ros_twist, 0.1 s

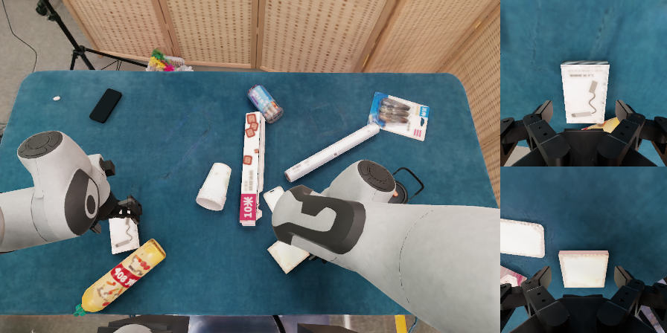R 280 -130 48, -20 24 -95, -77 -64 0, 85. L 294 321 59, -21 -6 -98, 30 -95 0, 85. Camera 154 -5 853, 37 1 -93, 5 -100 1

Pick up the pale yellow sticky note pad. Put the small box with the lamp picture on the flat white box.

right_twist: {linear: {x: -0.015, y: 0.008, z: -0.057}, angular: {x: -0.02, y: 0.03, z: 0.01}}
right_gripper: {position: 0.085}
left_twist: {linear: {x: -0.010, y: -0.006, z: -0.064}, angular: {x: 0.00, y: 0.00, z: 0.00}}
left_gripper: {position: 0.085}
